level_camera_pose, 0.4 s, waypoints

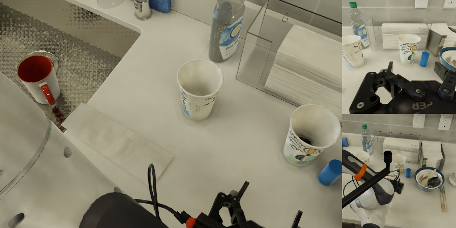R 162 631 213, 51 26 82, 85 -1 -52, 84. Camera 748, 0 86 51, 100 0 0
R541658303551526582585499448084

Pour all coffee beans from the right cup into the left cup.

R552664318551528581585495448084
